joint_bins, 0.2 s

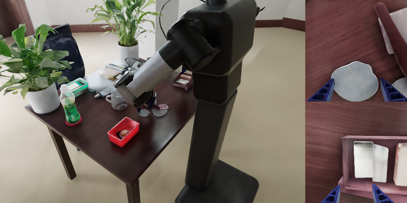R joints -35 -84 58 -118 -72 51 -53, 268 -290 102, 12 19 -98, 16 -97 -17, 42. L joints -42 36 -63 -101 37 78 41, 302 90 21, 16 -6 -98, -38 -92 -1, 62. Camera -315 841 843, 47 -63 -62, -81 -59 0

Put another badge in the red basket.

128 128 128 128 128 128 128 102 128 128 128 130 128 127 128 136
